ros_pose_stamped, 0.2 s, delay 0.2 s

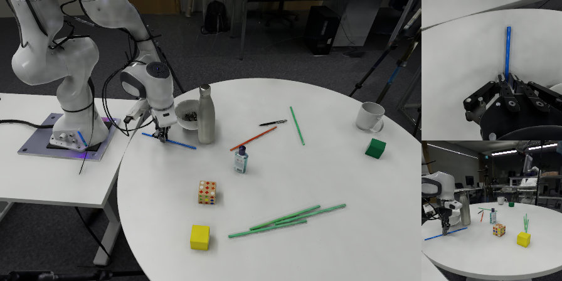R 301 6 15, -11 13 -98, 29 95 10, 16. Camera 554 -742 736, -6 72 -69, 100 8 0
pose: {position: {x: 0.3015, y: 0.0056, z: 0.0150}, orientation: {x: -0.141, y: -0.986, z: -0.059, w: 0.065}}
gripper: {position: 0.0155}

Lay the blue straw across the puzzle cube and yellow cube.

pose: {position: {x: 0.3008, y: 0.0082, z: 0.0134}, orientation: {x: -0.142, y: -0.986, z: -0.062, w: 0.067}}
gripper: {position: 0.0000}
